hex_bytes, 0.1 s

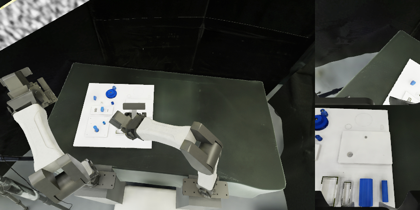R -76 827 354, 1 77 64, 100 -2 0, 45. L -453 665 392, -44 68 59, 80 -1 60, 72. Camera 899, 2 86 51, 100 -3 0

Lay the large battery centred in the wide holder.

7FC7FF8408008008005EA800800800800800800004
